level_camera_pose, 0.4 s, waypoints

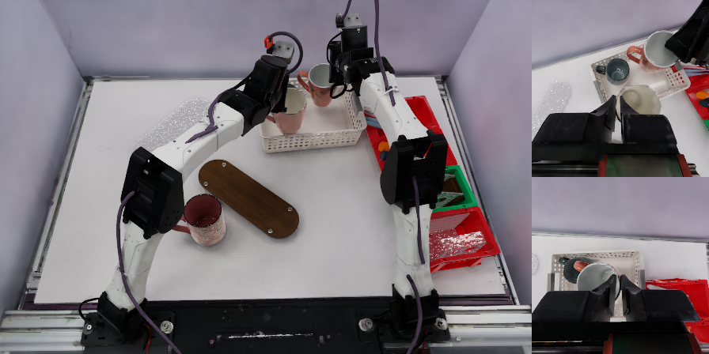R 189 769 787, -7 58 81, 100 2 7, 8. L 28 759 697, 25 49 83, 96 -2 -28, 9. Camera 946, 0 86 52, 100 0 0
R547692447493558581600502507008 L507690424525549583596498472009

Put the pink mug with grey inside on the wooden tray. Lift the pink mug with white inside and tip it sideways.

R543675441487548587599504513000 L500671419528540587596495472000
